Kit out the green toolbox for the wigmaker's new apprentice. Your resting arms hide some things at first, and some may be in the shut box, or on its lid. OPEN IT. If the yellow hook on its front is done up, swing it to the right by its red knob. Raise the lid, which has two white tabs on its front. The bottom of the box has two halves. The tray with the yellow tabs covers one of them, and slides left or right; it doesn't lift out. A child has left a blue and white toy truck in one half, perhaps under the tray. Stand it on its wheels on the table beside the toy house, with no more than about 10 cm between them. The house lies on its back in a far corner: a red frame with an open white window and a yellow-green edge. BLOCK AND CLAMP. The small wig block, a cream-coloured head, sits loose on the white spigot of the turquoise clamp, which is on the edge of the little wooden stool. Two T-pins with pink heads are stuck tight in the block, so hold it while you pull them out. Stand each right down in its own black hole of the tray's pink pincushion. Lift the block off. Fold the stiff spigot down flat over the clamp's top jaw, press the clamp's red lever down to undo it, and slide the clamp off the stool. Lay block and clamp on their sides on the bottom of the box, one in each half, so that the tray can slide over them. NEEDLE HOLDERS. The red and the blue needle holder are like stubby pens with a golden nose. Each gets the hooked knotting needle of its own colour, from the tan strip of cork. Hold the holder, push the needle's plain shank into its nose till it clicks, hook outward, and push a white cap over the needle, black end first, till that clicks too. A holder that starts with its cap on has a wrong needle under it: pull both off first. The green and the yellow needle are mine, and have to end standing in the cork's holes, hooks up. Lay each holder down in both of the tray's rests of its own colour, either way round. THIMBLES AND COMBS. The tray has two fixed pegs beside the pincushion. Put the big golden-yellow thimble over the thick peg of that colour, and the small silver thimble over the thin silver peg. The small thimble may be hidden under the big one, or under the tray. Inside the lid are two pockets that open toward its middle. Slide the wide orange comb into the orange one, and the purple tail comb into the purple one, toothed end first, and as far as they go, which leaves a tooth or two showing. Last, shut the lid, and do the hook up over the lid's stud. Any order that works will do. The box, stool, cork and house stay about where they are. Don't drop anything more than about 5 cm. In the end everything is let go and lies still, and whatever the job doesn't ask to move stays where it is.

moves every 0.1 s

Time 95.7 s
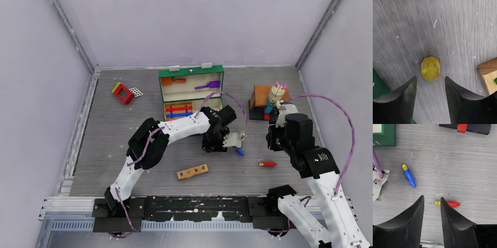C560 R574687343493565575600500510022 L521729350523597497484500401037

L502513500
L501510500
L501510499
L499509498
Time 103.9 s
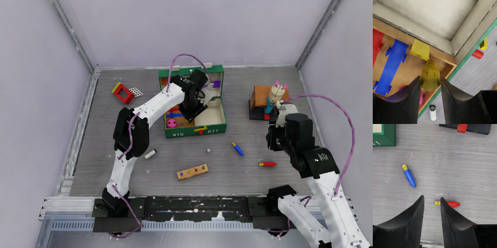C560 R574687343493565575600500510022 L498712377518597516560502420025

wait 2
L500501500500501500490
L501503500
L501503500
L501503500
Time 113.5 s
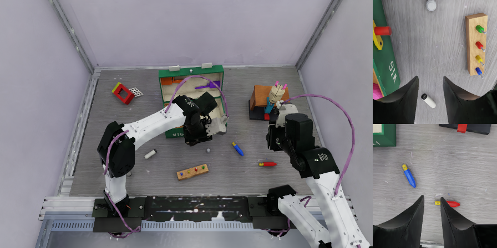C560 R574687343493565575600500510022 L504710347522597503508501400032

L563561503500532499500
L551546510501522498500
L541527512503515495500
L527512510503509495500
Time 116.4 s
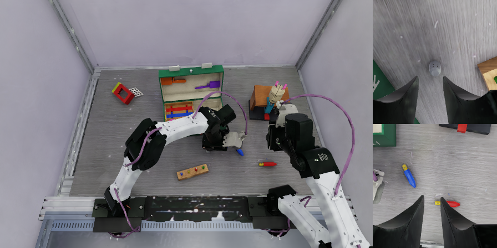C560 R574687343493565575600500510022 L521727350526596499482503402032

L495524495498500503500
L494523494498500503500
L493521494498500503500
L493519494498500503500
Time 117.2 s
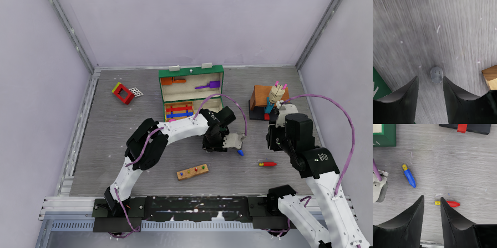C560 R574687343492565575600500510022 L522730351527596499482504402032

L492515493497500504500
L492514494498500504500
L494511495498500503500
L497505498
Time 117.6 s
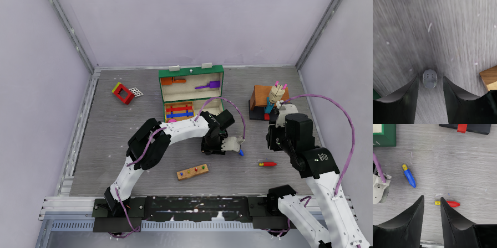C560 R574687343492565575600500510022 L520734349524597496482501402032

hold
L501496502
L501496501
L501497501
L501497501
L501497501
L501497501
L501497501
L501497501
L501497501
L501497501501500500469
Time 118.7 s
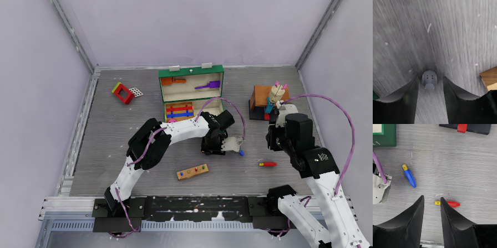C560 R574687343492565575600500510022 L520734349524597496482501402026

L501497501501500500469
L500497501501500500480
L500497501500500500483
L500497501501500500484
L500497501500500500483
L500497501
L501497501
L501483501
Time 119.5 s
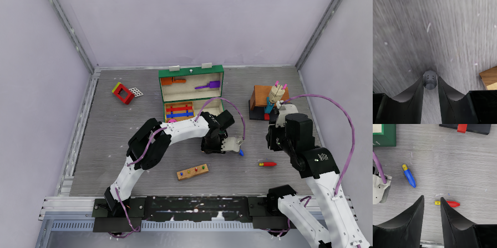C560 R574687343492565575600500510022 L520734349523597496482500402018

L501470501
L495455504
L488445506501499500490
L468443513
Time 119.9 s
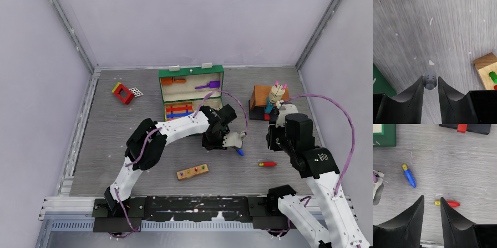C560 R574687343492565575600500510022 L520723349524597497481501402018

L452446519500498501490
L431456525500497502490
L420464526499497502490
L419478529498499502490
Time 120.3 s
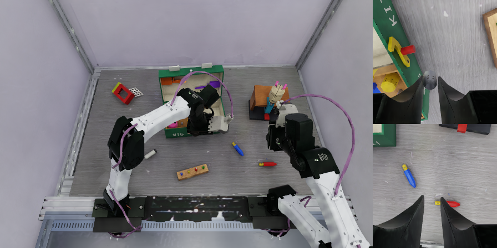C560 R574687343492565575600500510022 L503707359525597502488505401018

L423490532496500502490
L455510538495502502490
L484526541494503502490
L507527533495505501490
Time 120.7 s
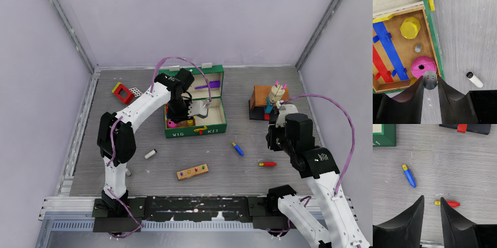C560 R574687343492565575600500510022 L487705373524597503491506401018

L514528522495505500490
L506521507495504500490
L503510501496503499490
L503506500497502499490
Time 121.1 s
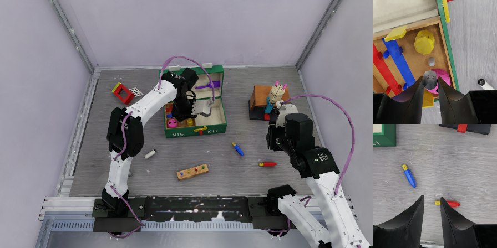C560 R574687343492565575600500510022 L490709377523597501488504401018

L502507499497502499490
L501509499496501499490
L501510498496501499490
L501510499496501500490
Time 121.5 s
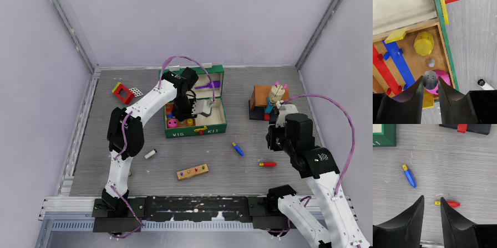C560 R574687343492565575600500510022 L491710376524597500487503401018

L500508500
L499505501
hold
L498497501
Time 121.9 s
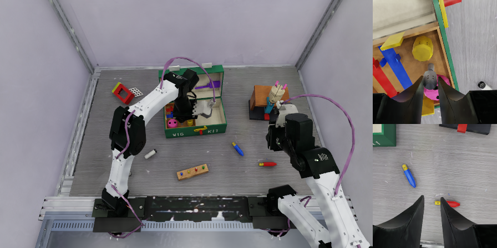C560 R574687343492565575600500510022 L491712377524597497486500401018

L499497501
L499497501
L500497500
L500498500
L500498500
L500498500
L500498500
L500498500
L500502499501501498490
L500505498500501496490
L500508497500501496490
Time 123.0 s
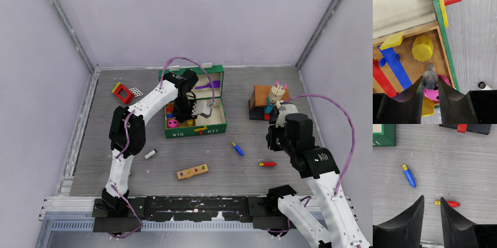C560 R574687343492565575600500510022 L491713376525597496486500401018

L500508497500501497490
L501503499
L502500500502501498490
hold
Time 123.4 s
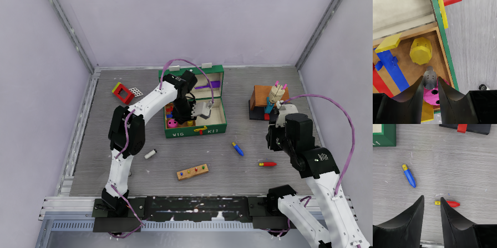C560 R574687343492565575600500510022 L490715376525597496486500401018

L500499498
L500499498
L500499498
L500498498
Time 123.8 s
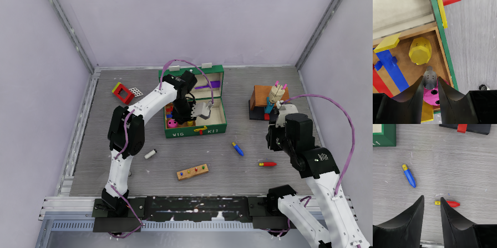C560 R574687343492565575600500510022 L490715376526597496486500401018

hold
hold
hold
hold
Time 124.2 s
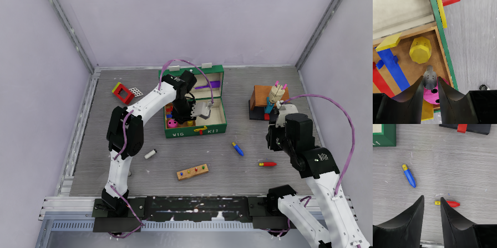C560 R574687343492565575600500510022 L490714376527596497486501401018

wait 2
L501503500499500499490
L501505501
L501505500
L500504501
L500503501
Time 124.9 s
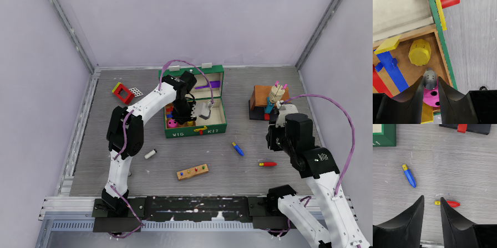C560 R574687343492565575600500510022 L491715376528596497485501401018

L499502501
L499502501
L499502501
L499505501
L499508501
L499511501
L499512501
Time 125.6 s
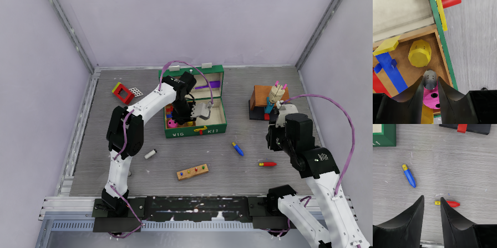C560 R574687343492565575600500510022 L491716376528596497486501401018

L500510501
L501507501
L501504501
L500504500
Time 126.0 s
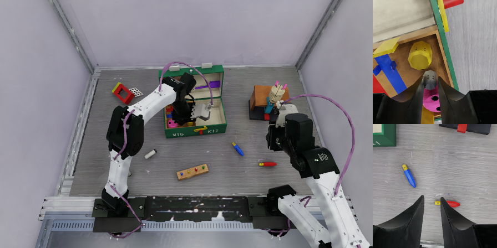C560 R574687343492565575600500510022 L491717376528596497486501401018

L500504500
L500504500
L500504500
L500504500
L500504500
L500504500
L500504500
L500503500
L500503500
L500502500
hold
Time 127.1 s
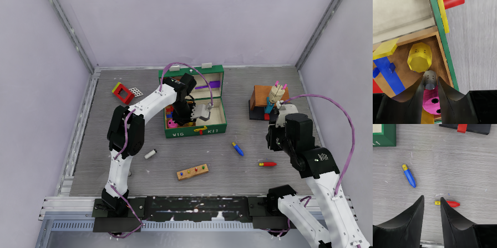C560 R574687343492565575600500510022 L491718376528596496486500401018

hold
hold
R504493517508503497500 L500499500500500499514
R507486533517506494500 L500499500500500499507
R512479545525509492500 L500499500500500499506
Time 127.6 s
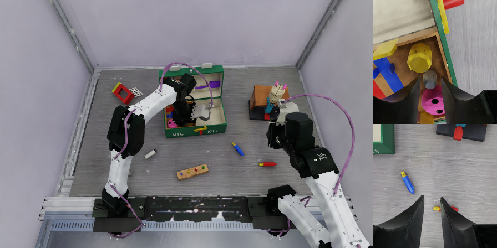C560 R575685347496560580600498507022 L491718376528596496486500401026

R514476549529511491500
R517472545531514491500 L499489500
R518469541533515492500 L499478500
R521470531534517494500 L498469500501499500500
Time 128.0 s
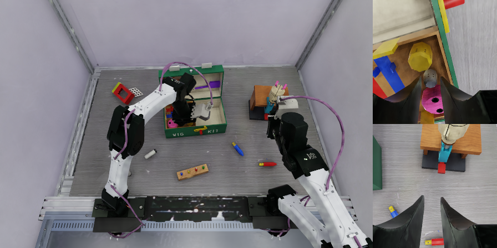C560 R579683358509539592599490495022 L491717376528596496486500401024

R524470522535518495500 L498461500
R524474513533519498540 L483453495503489500500
R523474508533519499540 L467445490505481499500
R518480511529518501539 L449436484508468498500
